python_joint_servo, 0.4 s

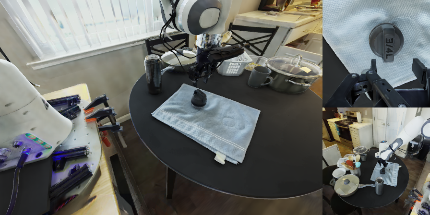R joints -9 36 7 -112 -6 147 -87, 613 -30 134, -1 0 -100, -100 3 1, 59. Camera 214 -398 478, 33 64 -69, 87 -49 -4
arm.servo_j([-0.164, 0.631, 0.115, -1.948, -0.103, 2.562, -1.516])
arm.gripper.move(0.059)

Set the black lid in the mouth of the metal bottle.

arm.servo_j([-0.170, 0.670, 0.116, -1.912, -0.109, 2.576, -1.531])
